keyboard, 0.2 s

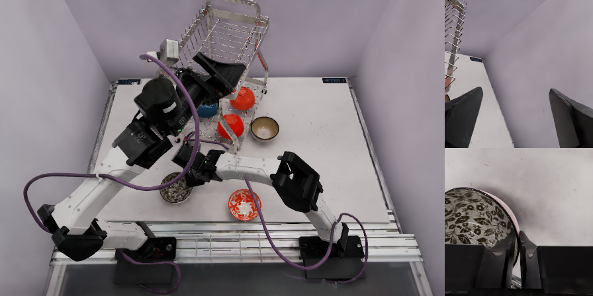R -141 908 399, -38 85 36, 91 27 33, 5. L 0 447 466, 51 -11 85, 51 -76 -40, 84. Camera 969, -2 86 51, 100 3 0

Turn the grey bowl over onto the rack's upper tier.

R> a8 r30 w4 i1 e1 j5 x5 L> a3 s1
